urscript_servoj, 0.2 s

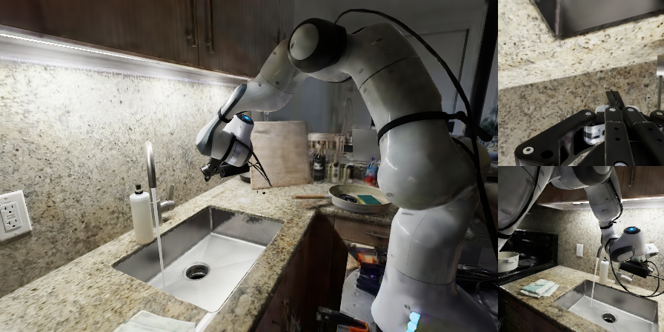R joints -31 32 13 -111 32 185 -34, 706 -297 171, 63 -19 -76, 33 94 4, 0. Camera 122 516 474, 42 -88 -25, -90 -43 -1
servoj([-0.5363, 0.5669, 0.2216, -1.9389, 0.5563, 3.2286, -0.5995])
rq_move(255)

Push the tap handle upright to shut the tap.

servoj([-0.4737, 0.6547, 0.1901, -1.8260, 0.5351, 3.2631, -0.5891])
rq_move(254)
